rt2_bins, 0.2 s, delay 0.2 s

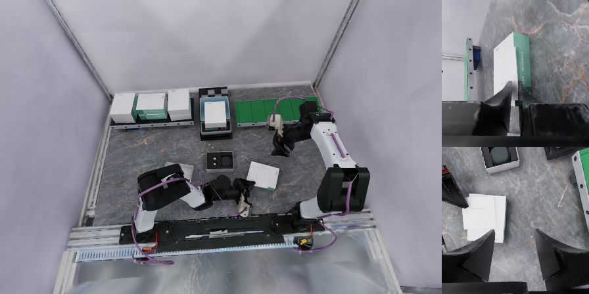R 279 -226 162, 19 70 -68, 97 -26 1, 62. L 159 -138 47, 10 -95 -31, -52 22 -83, 9. Camera -175 2 968, 50 -2 -87, -6 -100 -2

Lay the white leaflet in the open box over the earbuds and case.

0 128 128 128 128 128 128 66 128 128 145 126 127 128 255
